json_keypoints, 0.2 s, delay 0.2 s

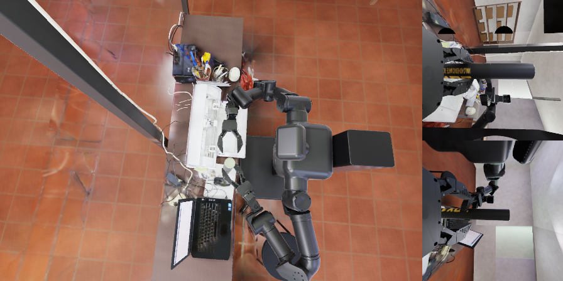R 309 20 340, -9 100 -2, 100 9 0, 76. L 319 90 297, 66 -75 -4, -75 -66 1, 48. Camera 399 186 1367, 2 -21 -98, -100 -8 0
{"right": {"points": [319.8, -99.3, 342.4, 261.5, 16.0, 340.2, 356.8, 24.4, 339.9]}, "left": {"points": [239.2, 180.0, 301.4, 293.4, 67.7, 296.8, 344.3, 113.0, 296.4]}}

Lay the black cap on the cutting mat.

{"right": {"points": [319.6, -93.5, 341.2, 261.3, 21.6, 340.4, 356.0, 30.3, 340.0]}, "left": {"points": [232.1, 182.1, 242.3, 300.2, 82.5, 242.0, 319.0, 98.4, 242.0]}}
